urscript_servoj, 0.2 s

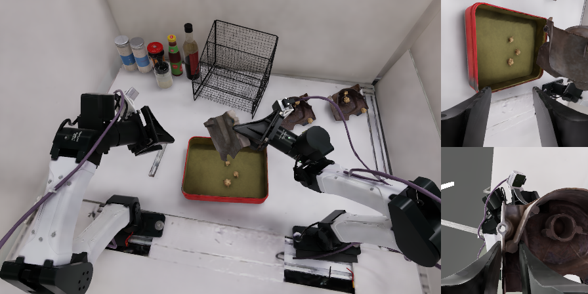R joints 39 69 26 61 -27 89, 197 -1 295, 38 90 22, 22 14 -97, 22. L joints -2 43 55 -58 30 -32, 178 200 233, 58 -53 -62, 7 -73 68, 50. Camera -171 22 826, 50 3 -86, 8 -100 2
servoj([0.6785, 1.2096, 0.4465, 1.0608, -0.4780, 1.5501]) # right
rq_move(193) # right
servoj([-0.0348, 0.7504, 0.9628, -1.0107, 0.5185, -0.5544]) # left
rq_move(116) # left

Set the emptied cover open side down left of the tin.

servoj([0.6792, 1.2128, 0.4475, 1.0704, -0.4764, 1.5466]) # right
rq_move(255) # right
servoj([-0.0655, 0.6845, 0.9142, -0.8540, 0.6232, -0.7227]) # left
rq_move(117) # left
